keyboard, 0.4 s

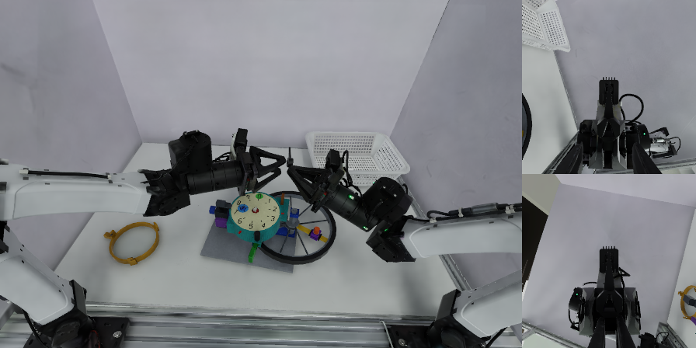R 81 357 415, -84 -26 48, -13 95 28, 9. L 44 349 423, 95 5 32, 14 -95 -28, 35. Camera 666, 2 66 75, 100 -2 0

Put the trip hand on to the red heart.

R> x9 L> d11 f1 w3
